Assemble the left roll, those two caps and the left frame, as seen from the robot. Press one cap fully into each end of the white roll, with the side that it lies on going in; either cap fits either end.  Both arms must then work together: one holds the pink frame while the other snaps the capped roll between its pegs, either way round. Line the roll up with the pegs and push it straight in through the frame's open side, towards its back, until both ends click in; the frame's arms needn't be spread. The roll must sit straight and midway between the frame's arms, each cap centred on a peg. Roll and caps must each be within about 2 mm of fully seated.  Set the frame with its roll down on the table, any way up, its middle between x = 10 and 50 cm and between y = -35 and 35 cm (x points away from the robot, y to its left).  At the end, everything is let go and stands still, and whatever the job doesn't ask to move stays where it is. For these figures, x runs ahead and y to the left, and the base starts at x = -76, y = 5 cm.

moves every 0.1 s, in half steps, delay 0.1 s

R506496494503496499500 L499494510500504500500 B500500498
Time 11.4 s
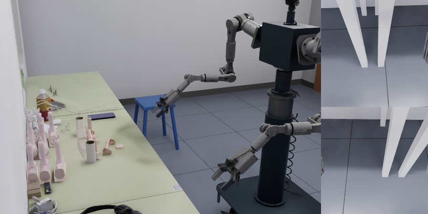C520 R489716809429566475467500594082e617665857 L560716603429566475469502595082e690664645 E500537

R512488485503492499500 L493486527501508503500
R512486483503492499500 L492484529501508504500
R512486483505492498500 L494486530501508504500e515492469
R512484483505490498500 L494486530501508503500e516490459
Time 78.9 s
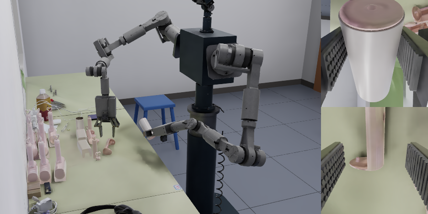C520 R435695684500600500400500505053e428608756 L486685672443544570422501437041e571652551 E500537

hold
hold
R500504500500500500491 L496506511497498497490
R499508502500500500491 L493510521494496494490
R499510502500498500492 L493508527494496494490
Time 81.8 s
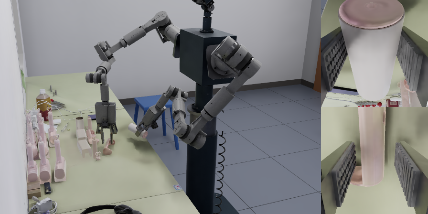C520 R434704684500600501400500505035e430612756 L474698700455582536440502420041e523650601 E500537

R500506500 L495510515494496492490e457468526
R500506500 L496510511494496492490e442454516
R500504500 L491504508492498497490
R502504501 L494506504494498498490
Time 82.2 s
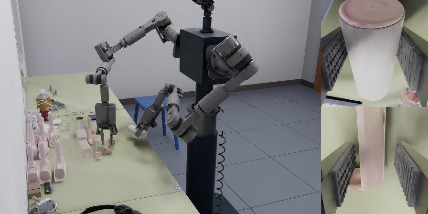C520 R434705684500600501400500505035e430612756 L474701703459586530443502418041e515644606 E500537

R502506501 L497510501495498496490
R500506500 L497510501495498496490e466466507
R500506500 L497508501497498497490
R500506500 L498508499497498497490
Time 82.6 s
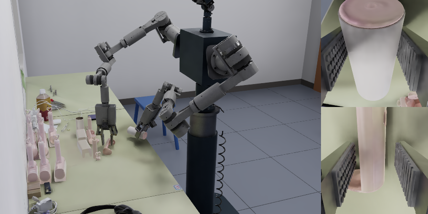C520 R434706684500600501400500505035e431613756 L474702703462588527444501417041e509638609 E500537

R500504500 L498510499497498497490e470466509
R500504500 L497508501497498497490e467462510
L496504501
R500504500 L496504499
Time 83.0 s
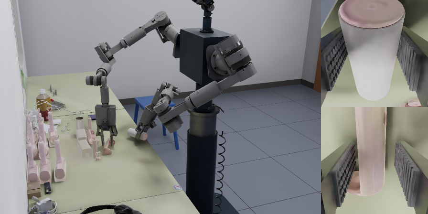C520 R434707684500600501400500505035e431613756 L474704704464590524446501416041e504632611 E500537

R500506500 L499508497
R500506500 L500510500498500499490e485480507
R502506501 L500510500e480474508
R502506501 L496508499
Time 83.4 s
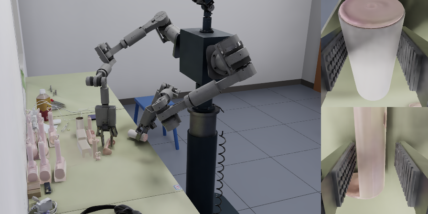C520 R434708684500600501400500505035e431614756 L474706704465590524446501416041e502630611 E500537

R500506500 L498510499498500499490
R500504500 L500506500
Le490486503
Le491488501
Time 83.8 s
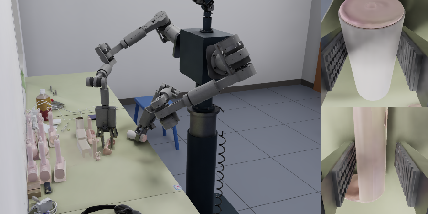C520 R434708684500600501400500505035e431614755 L473707704464591523446500416041e501628612 E500537

hold
hold
hold
R500502500500500500495 L500502500500498500518
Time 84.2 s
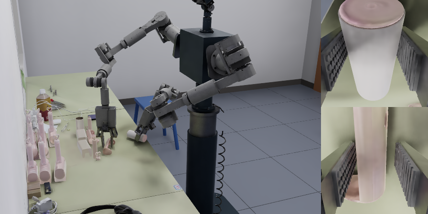C520 R434708684500600501400500505035e431614755 L473707704464590523446500416041e500627612 E500537

R500500500500500500495 L501502498500498500518
R500500500500500500491 L499500497500500500516
R501502498500500500491 L498500499500500500506
R500500500500500500491
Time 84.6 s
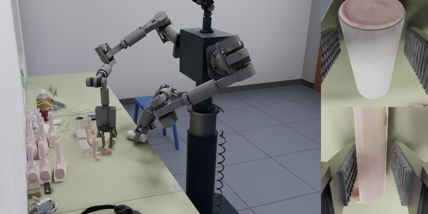C520 R434708684500600501400500505026e431614755 L473707704464590523446500416056e500627612 E500537

R500500500500500500491
R500502500500500500491
R500500500500500500492
R500500500500500500494
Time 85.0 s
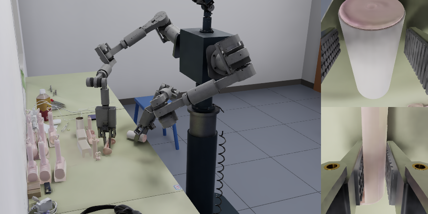C520 R434708684500600501400500504015e431614755 L473707704464590523446500416056e500627612 E500537

R500502500500500500495
R500500500500500500495
R500490500500500500506 L504490501
R500482500 L506478500
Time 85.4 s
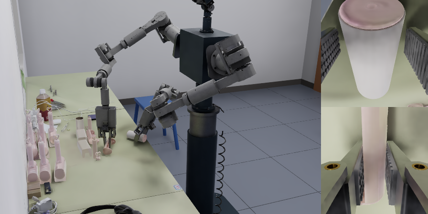C520 R434708684500600501400500504014e431614755 L473707704464591523446500416056e500627612 E500537

R500478500 L506474500503500499500
R501478498 L506472500e480474495
R499478497 L504472499e478468497
R498486499 L502484501502500501500
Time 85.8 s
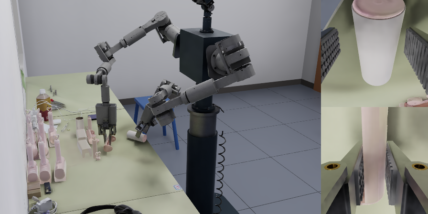C520 R435704684500600501400500503014e430612755 L475701704465591524446501416056e498624611 E500537

R498484499 L504488495507498498500
R500476500 L506484487510496497500
R500472500 L507482486511496498500e486488466
R498472499 L506484487511496498500e486484466
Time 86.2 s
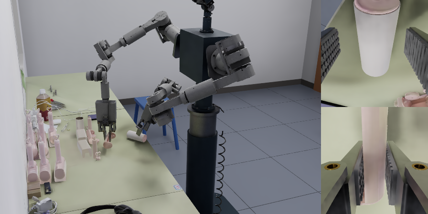C520 R435700684500600501400500503014e429610755 L477697703466590528448507415056e496622607 E500537

R498482499 L499490489
R499490497500490500500 L503492486510496497500
R501492498500482500500 L507490479516494495500
R500492500500480500500 L507492473519494494500
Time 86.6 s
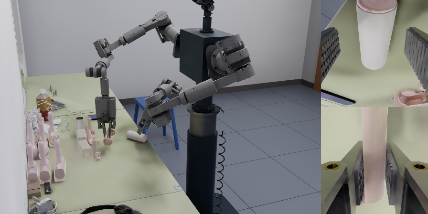C520 R435696683500600501400500499014e428608755 L477695700466588534450514415056e495622599 E500537

R500494500500484500500 L505494479516494497500
R500492500500484500500 L504496476514494496500
R500492500500480500500 L508494475517494493500e518514436
R498490499500480500500 L507492473519492494500e525518433
